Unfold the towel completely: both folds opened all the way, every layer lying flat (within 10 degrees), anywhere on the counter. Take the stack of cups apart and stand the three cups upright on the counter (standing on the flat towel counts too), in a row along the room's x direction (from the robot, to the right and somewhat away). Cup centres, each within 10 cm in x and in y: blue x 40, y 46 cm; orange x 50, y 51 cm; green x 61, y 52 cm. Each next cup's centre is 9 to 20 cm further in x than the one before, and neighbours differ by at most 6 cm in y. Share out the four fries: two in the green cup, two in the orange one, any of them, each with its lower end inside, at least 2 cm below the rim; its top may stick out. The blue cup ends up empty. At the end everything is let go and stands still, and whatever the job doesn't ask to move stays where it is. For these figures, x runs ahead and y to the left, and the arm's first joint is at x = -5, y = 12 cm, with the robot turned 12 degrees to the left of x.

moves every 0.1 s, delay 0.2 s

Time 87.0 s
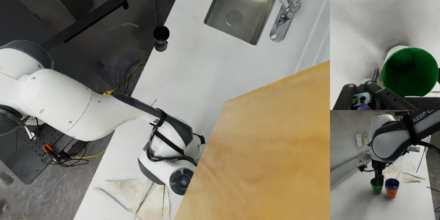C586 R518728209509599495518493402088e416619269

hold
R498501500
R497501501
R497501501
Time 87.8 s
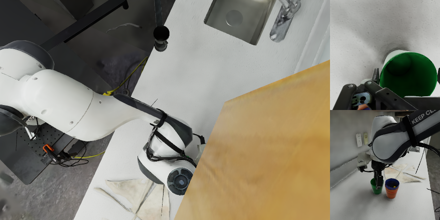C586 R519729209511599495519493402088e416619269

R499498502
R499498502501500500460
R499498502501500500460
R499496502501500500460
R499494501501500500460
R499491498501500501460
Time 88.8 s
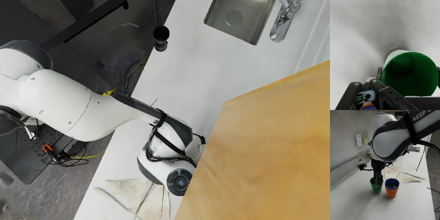C586 R520726209512599495519493402078e416618268

R499496463
R500502469501500503490
R502508476501499503490
R505513487501499503490
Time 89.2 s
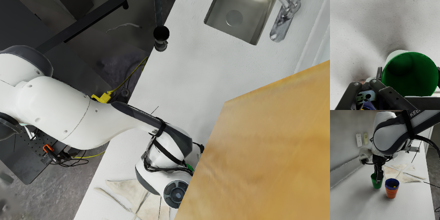C586 R519724199513599495518492402078e416618265

R506516493500499503490
R506514497500499503490
R506511498
R506508497
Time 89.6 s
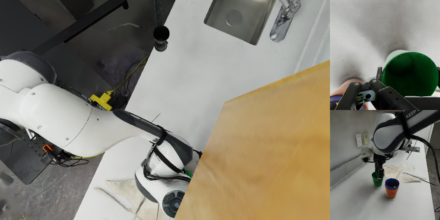C586 R518726197513599495519493402078e417620263

R505506495
R505505495
R504504495
R503503497
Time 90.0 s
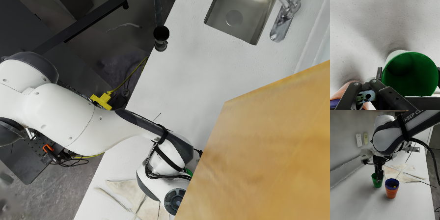C586 R519727197513599495519492402078e418621263

R502502499
hold
hold
R499498501
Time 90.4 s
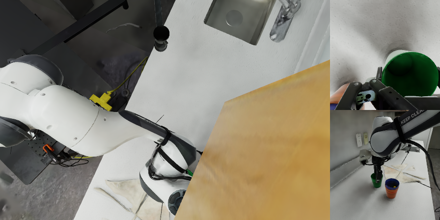C586 R520729196511599495520493402078e419623263

R498498501
R498499500
R498499500
R498499500
R498499501
R498499501
R498499501500501500514
R498499501500501500510
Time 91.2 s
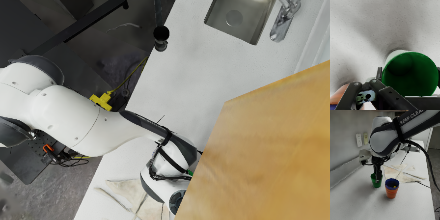C586 R520728196511599495520493402078e419623263

R498497501500501500510
R498495501500501500505
R497489501
R497484502
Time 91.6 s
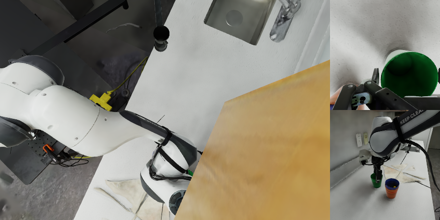C586 R520728196511599495520493402088e419623263

R495475504499501498500
R492469506498500497500
R482468513498500497500
R472470518
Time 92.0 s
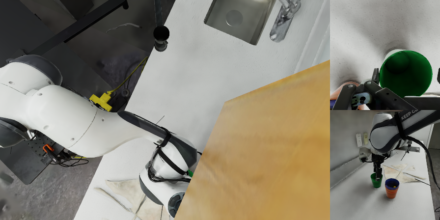C586 R521723195513599495519492402088e417620263

R458477526499500501500
R449483532500501504500
R442488538502501506500
R438491541503501507500
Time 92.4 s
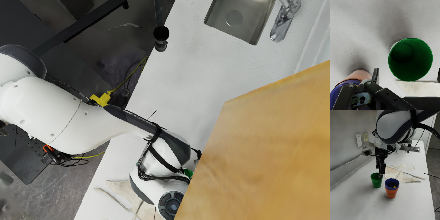C586 R513716201512599495519493402088e410612266

R440493540503500508500
R443493537504500508500
R455493529503500506500
R466493521502501504500
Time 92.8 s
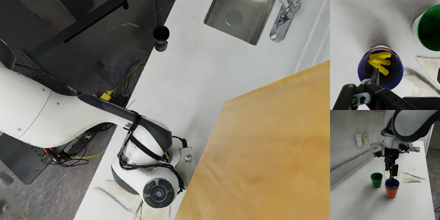C586 R497714211503600498520498402088e400604269

R478494512
R487495507
R492496503
R495496501
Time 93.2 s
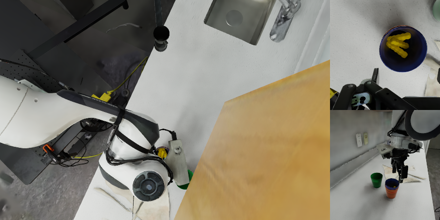C586 R490714216500600501520501402088e393600268

R497496499
R497496499
R498496500
R499497500
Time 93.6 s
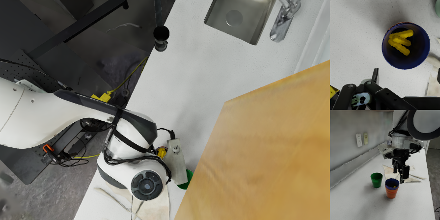C586 R489713216499600501519501402088e392599268

R500498500
hold
hold
R502501499
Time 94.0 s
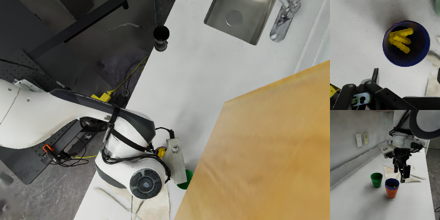C586 R488712217499600500519501402088e391598267

R502501499
R502501499
R502501498
R502501498
R502501499
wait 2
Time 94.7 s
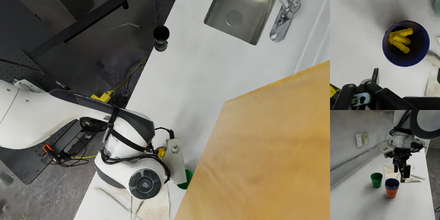C586 R488712216500600500519500402088e391598267

hold
R500502498502498497500
R500502497504496493500
R500503495510492483500
R499502494517488474500
R496500493522485468500
